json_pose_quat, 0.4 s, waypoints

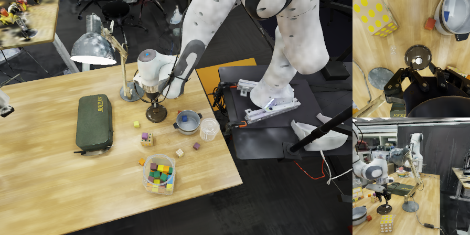R 573 10 74, 0 0 -100, -13 99 0, 57. Camera 492 565 897, -3 -51 -86, -100 5 0
{"arm": {"position": [0.573, 0.010, 0.074], "rotation": [0.001, -0.066, 0.998, 0.002], "gripper": 0.057}}

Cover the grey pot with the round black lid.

{"arm": {"position": [0.574, 0.009, 0.033], "rotation": [0.001, -0.067, 0.998, 0.001]}}
